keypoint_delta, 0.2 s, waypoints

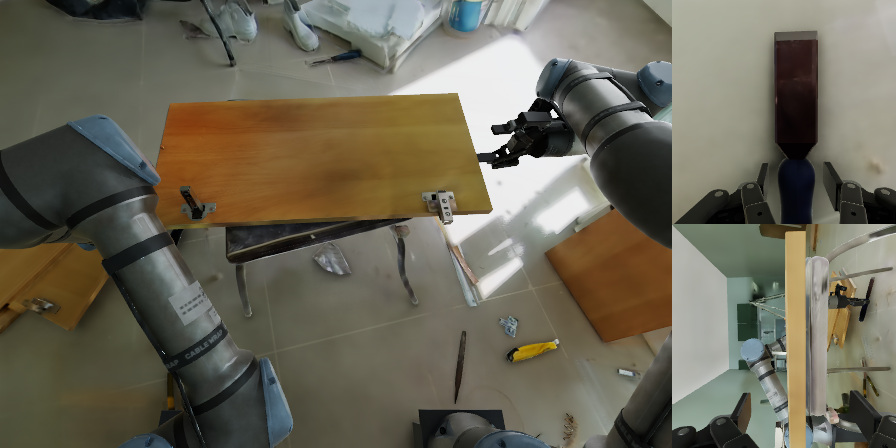R 314 558 468, -99 1 -11, 1 100 -1, 87. L -497 1006 513, -1 100 0, 99 1 -15, 53. Camera 1027, 1 89 45, 100 -1 0

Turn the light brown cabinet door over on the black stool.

R500500500500495501498504501 L500488500535499495466499504
